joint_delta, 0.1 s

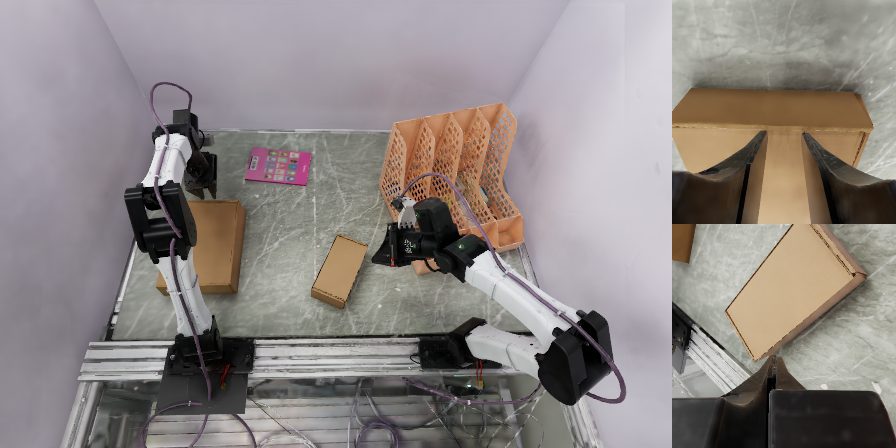R joints 30 62 42 -25 -23 25, 205 -94 144, 38 66 -65, 38 -75 -54, 0. L joints 8 123 108 -62 2 4, 433 360 89, 23 -2 -97, 6 -100 3, 30. Camera -183 45 949, 51 -5 -86, -2 -100 4

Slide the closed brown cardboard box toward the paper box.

L551497530449536562487
